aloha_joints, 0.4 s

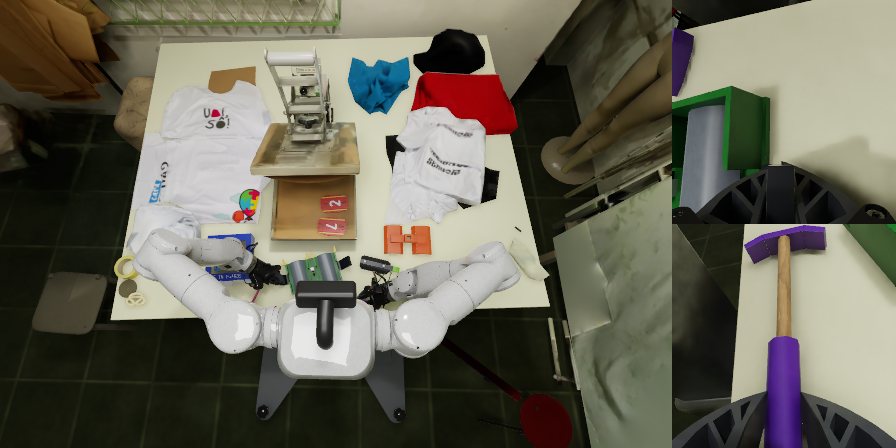R joints -12 -34 -65 -113 44 -10 7, 107 -105 14, -18 70 -70, 97 0 -25, 19. L joints -3 -36 72 -97 43 -31 19, 178 202 22, -27 -62 -74, -23 79 -57, 10. Camera -15 -31 1343, 32 2 -95, 2 -100 -1
[-0.050, -0.631, 1.261, -1.701, 0.750, -0.550, 0.324, 0.11, -0.209, -0.601, -1.131, -1.974, 0.774, -0.179, 0.130, 0.21]

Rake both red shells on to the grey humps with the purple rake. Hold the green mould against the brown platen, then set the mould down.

[-0.258, -0.533, 1.340, -1.877, 0.721, -0.592, 0.197, 0.00, 0.003, -0.416, -1.255, -2.064, 0.702, -0.156, 0.264, 0.00]
